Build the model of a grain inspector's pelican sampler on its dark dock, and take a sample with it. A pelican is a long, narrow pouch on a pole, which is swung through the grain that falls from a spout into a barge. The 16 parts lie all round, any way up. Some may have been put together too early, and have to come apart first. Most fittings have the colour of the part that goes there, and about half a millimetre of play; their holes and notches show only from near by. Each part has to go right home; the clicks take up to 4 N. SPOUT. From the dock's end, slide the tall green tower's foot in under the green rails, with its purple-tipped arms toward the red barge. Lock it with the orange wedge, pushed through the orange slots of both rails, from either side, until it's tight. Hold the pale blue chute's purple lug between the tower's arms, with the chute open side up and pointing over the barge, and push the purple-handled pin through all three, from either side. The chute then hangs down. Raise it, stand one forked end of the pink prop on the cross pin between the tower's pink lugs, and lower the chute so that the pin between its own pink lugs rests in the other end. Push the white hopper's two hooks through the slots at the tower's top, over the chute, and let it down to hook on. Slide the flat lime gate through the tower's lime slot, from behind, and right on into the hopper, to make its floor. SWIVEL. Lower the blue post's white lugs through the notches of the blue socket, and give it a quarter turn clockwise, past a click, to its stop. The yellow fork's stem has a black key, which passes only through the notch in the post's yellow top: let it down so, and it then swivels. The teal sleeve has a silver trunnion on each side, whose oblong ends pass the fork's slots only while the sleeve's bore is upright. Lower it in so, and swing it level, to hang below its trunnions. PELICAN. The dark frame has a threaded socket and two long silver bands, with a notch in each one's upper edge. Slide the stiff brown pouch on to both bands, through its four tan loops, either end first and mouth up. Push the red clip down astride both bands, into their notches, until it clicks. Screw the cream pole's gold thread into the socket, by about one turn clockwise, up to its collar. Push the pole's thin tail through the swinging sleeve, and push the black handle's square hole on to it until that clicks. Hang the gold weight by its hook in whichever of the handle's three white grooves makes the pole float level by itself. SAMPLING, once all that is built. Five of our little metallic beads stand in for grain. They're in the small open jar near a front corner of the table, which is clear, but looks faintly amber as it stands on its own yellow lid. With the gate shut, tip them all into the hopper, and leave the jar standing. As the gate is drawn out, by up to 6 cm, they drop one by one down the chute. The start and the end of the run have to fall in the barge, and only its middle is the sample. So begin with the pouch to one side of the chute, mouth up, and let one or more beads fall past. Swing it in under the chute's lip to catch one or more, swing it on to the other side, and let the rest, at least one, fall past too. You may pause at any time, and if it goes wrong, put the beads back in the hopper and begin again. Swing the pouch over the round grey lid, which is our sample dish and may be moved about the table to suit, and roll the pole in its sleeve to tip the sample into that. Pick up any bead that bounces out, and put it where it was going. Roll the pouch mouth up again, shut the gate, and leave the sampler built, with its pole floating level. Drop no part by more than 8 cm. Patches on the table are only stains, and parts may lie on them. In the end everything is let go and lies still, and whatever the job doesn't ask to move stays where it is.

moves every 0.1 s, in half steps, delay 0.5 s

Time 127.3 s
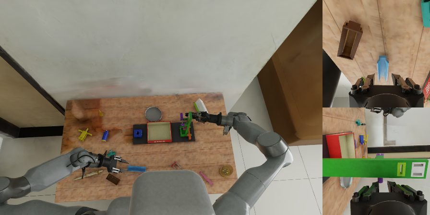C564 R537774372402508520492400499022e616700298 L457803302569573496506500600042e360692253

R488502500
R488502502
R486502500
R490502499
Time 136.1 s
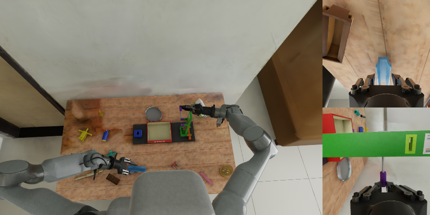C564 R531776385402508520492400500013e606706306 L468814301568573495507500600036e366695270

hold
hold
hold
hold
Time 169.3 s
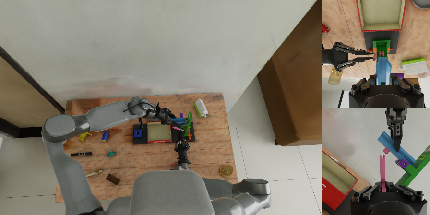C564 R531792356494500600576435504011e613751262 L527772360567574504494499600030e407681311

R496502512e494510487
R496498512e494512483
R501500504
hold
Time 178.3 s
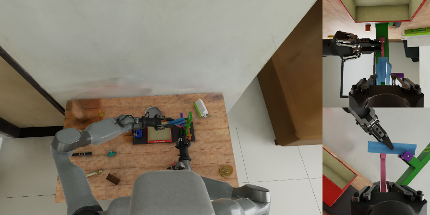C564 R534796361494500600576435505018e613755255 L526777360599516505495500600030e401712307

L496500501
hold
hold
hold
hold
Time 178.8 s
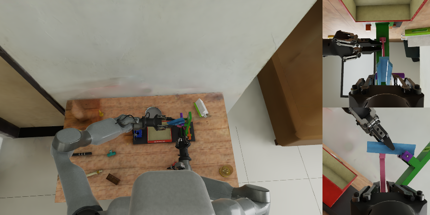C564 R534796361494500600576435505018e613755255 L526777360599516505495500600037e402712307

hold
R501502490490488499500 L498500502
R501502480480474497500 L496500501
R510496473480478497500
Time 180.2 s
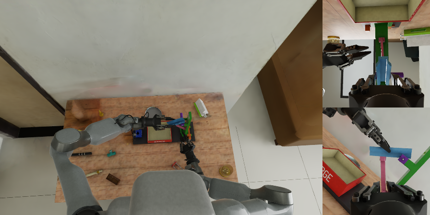C564 R534793352474516595571437530018e627736253 L525777360599516505495499600037e401712306

R507486475
R507488477 L498500500
R509486477500498498500 L498498500
R513484478501498496500
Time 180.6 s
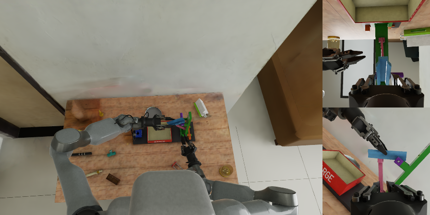C564 R535790347474516595571437530018e629733251 L525777360599516505495499600037e401712306

R515484478501496494500 L498500500
R513484478501496494500
R513486478499498494500
R513484476499498494500
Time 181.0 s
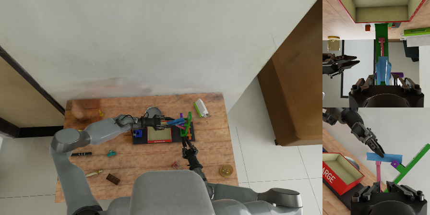C564 R536787343474516595571437530018e631729250 L525777360599516505495499600037e401712306

R513484478501496494500 L498500500
R519488491504490484500 L496498499
R524490501505486476500
R525490507505488478500
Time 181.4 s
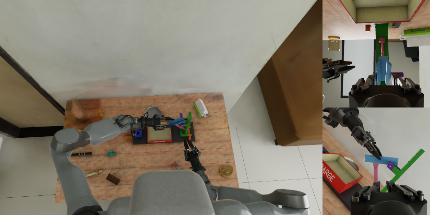C564 R538783339473516595569434531018e634723249 L524777360599516505495499600037e400712306

R524492515505488478500 L498500500
R521496523505486476500 L496500499
R525496528507488477500 L496500499
R525498528507490477500 L496498499
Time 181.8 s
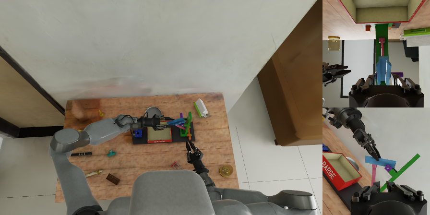C564 R541780336469517594562429533018e636716248 L524777360599516505495500600037e400712306

R523500527507488477500
R522500531507488477500 L498498500
R519500523504492484500
R517500523504492484500 L498500500
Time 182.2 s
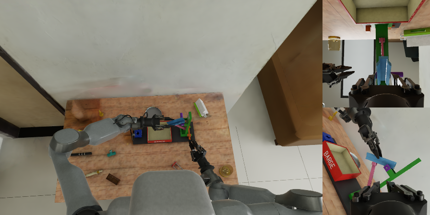C564 R544779338463519591547420536018e638707247 L523777360599516505495500600037e400711306

R515502524505490480500 L498500500
R520500531507490479500 L496500501
R517500524506492485500
R519500525504492484500
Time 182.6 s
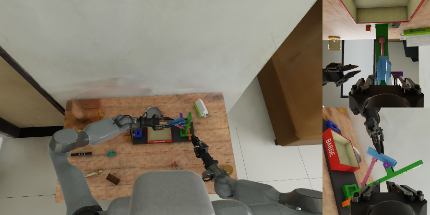C564 R547779343458521588532412536018e639702247 L523776360599516505495499600037e399711306

R519502527505490480500 L496500501
R522500531507488479500 L496500501
R517500523504492486500
R519500525504494484500 L498500500
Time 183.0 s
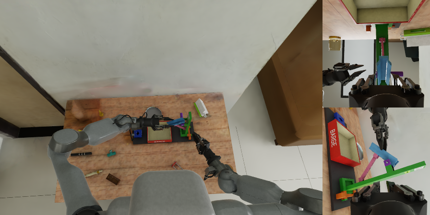C564 R549779347455523586519408535018e639699246 L523776360599516505495500600037e399711306

R517502526505490480500 L496498499
R520500533507488479500 L494498499
R517498524506492485500
R517498524506494485500 L498500498
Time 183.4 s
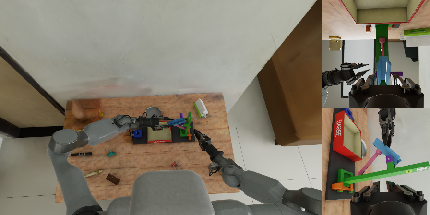C564 R551780351451526583505406533018e639697246 L522776360599516505495500600037e399711305

R517502524504490482500 L496500497
R522500531505488480500 L496500497
R519498525504494484500
R519498527506494485500 L498498498
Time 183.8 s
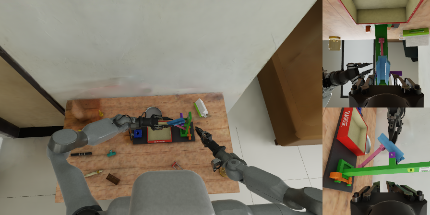C564 R553781355449530580492405530018e639696246 L521776360599516505495499600037e399711305

R515502526507490481500 L496498499
R522502533507488479500 L494500499
R515498524504492486500
R517498524504494486500 L496500499
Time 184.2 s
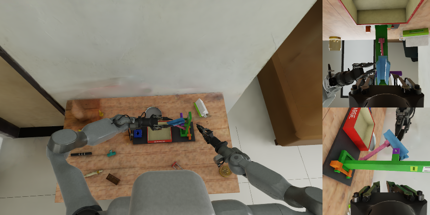C564 R555781359446534577478406526018e639696246 L521776360599516505495499600037e398711305

R513502526504490482500
R518500533507488479500 L496498499
R515496526506492487500
R515496524504494486500 L496500499
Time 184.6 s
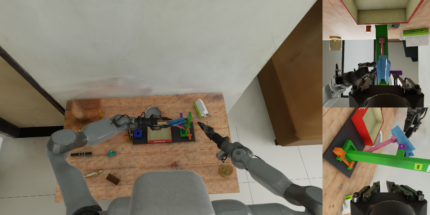C564 R558782363445538575465409521018e639697246 L520776360599516505495499600037e398711305

R517502526505490480500 L496500499
R518498533507488479500 L494500499
R515498526506494487500
R513498526504494486500
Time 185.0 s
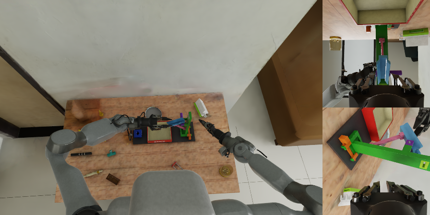C564 R560783368444542572453413515018e639698247 L520776360599516505495499600037e397710305

R515502526504490482500 L498498498
R519496535507488481500 L496498497
R515498524506494487500 L496500499
R515496526506494487500 L496500499
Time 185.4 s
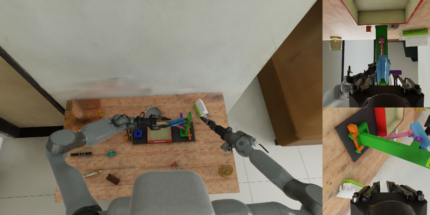C564 R562783372445547569442419508018e639700248 L519776360599516505495499600037e397710304

R515502524504490482500 L496500499
R519498535507490479500 L494500501
R513496526504494486500
R511496526504492486500 L496500499
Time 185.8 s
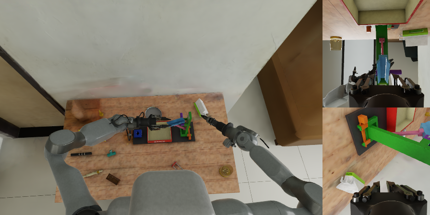C564 R565784376445551567433426501018e638703250 L518775360599516505495499600037e397710304

R516500528504490482500 L496500499
R519498535507490481500 L494500501
R513496526506492487500
R511498526506492487500e495502520 L496498501
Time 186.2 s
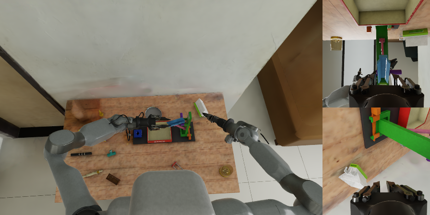C564 R567785380447555565424435494018e638706252 L518776360599516505495500600037e396710304

R512502528504490484500e495504525 L496498501
R512502532505490480500 L496500501
R510498528506492487500 L498500500
R507506525504492488500 L496500499
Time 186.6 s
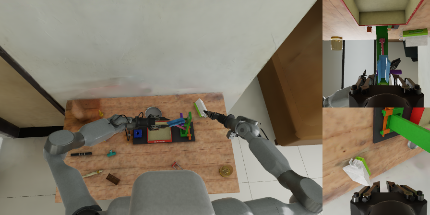C564 R570786384449560562418444487018e637708255 L517776360599516505495500600037e396710304

R511514526504492486500 L496500499
R506512529504492484500 L496500499
R504512527504492486500 L496498499
R503508523503494490500
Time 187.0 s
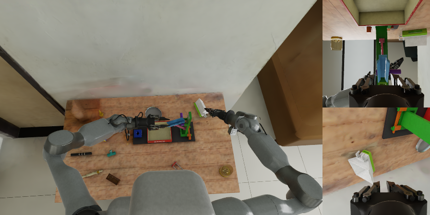C564 R571786389452563561413455479018e635710259 L516775360599516505495499600037e395710303

R500512516
R498514514
R496516512500500498500e494498517
R496516512e496494516 L498500500
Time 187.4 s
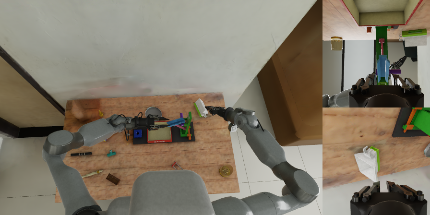C564 R573789393455566560411464472018e634712263 L516775360599516505495499600037e395710303

R499512510
R501510510
R501510510500500498500
R499510508
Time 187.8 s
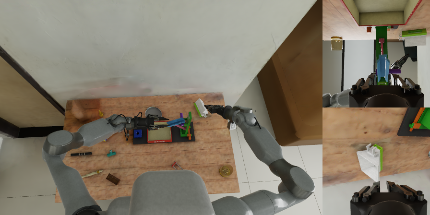C564 R573791396456567559410467470018e632714266 L515775360599516505495499600037e395710303

R499508508 L498500500
R499508506
R501508506
R499508506
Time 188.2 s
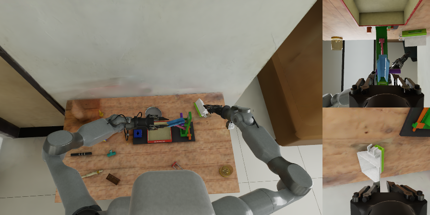C564 R572795398456568559410468470018e631714269 L515775360599516505495499600037e395710303

R501510506500500498500
R499510506
R499510506e496492512
R501510506e496492512
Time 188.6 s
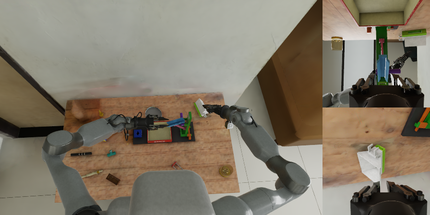C564 R571796399457568559410469469018e631715270 L515775360599516505495499600037e395710303

R503508506
R501504508500500498500 L498500500
R499504504
hold
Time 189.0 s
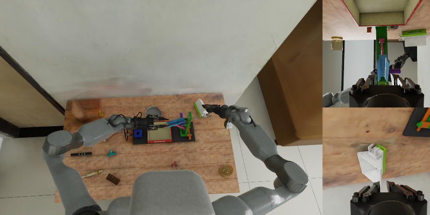C564 R571798400457568559410470469018e630716272 L515775360599516505495499600037e395710303

R506500503
R506500503
R506500503
hold
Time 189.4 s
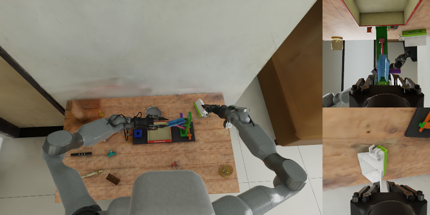C564 R570799401457568559410470469018e629716273 L515775360599516505495499600037e395710303

hold
hold
hold
R493516507502500502500
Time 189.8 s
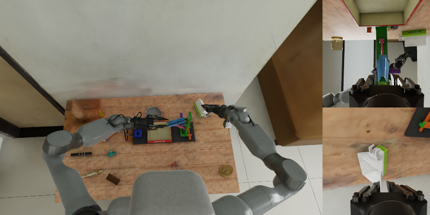C564 R570799401457568559410470469018e629716273 L515775360599516505495499600037e394710303

R488530515
R483538510
R483532508
R485524506
R492516503
R492512503
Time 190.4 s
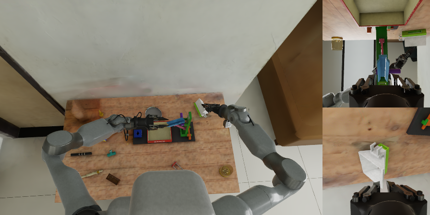C564 R570800403457567560410470469018e629716274 L515775360599516505495499600037e394710303

R493512505
R491512505
R492510503
R494510503
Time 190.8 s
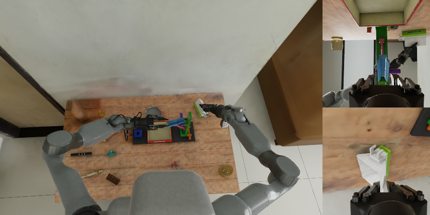C564 R568805405457567560410470469018e626719277 L515775360599516505495499600037e394710303

R494510503
R494510503
R494506501
R496504497
